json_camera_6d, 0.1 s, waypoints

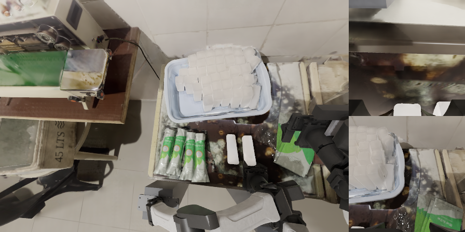R 397 40 489, 19 -56 81, 98 3 -20, 74. L 335 205 667, 16 -8 98, -99 2 16, 38. Camera 764, -18 -25 -95
{"right": {"position": [0.397, 0.040, 0.489], "rotation": [-0.088, -0.831, -0.549, 0.979, 0.031, -0.204], "gripper": 0.074}, "left": {"position": [0.335, 0.205, 0.667], "rotation": [0.028, 0.997, 0.074, -0.987, 0.015, 0.163], "gripper": 0.038}}

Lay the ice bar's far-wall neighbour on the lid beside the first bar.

{"right": {"position": [0.397, 0.040, 0.489], "rotation": [-0.088, -0.832, -0.547, 0.979, 0.031, -0.204], "gripper": 0.074}, "left": {"position": [0.334, 0.204, 0.665], "rotation": [0.033, 0.996, 0.079, -0.987, 0.020, 0.162], "gripper": 0.000}}
